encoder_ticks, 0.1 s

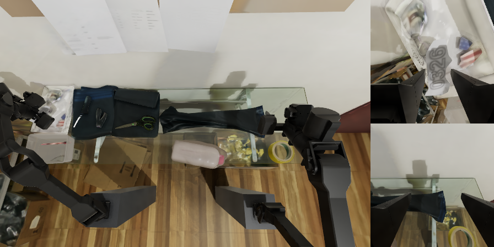R joints 0 69 74 -44 0 0, 350 -349 285, 77 1 -64, 0 -100 -1, 85. L joints 36 133 123 -60 -4 69, 423 673 93, 23 25 -94, -49 -81 -33, 38. Camera 135 -37 861, 30 2 -95, 0 -100 -2
2048,2835,2890,1542,2046,2051,85,2460,3563,3448,1362,2003,2830,38

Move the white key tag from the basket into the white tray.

2048,2835,2890,1542,2046,2051,85,2466,3588,3464,1359,2021,2835,0
